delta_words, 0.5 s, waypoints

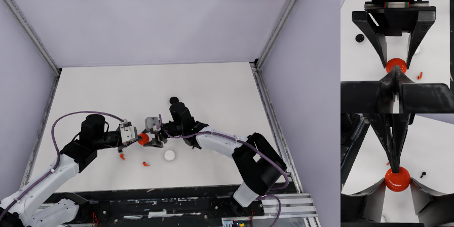R -100 771 332, -95 28 -12, -17 -16 97, 49. L -117 741 322, 87 38 30, 24 22 -95, 0. Camera 918, 0 86 50, 100 0 0

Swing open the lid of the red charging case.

R left 1 up 1 tipaway 1 close 42 L left 1 down 4 tipnear 1 ccw 1 tipright 1
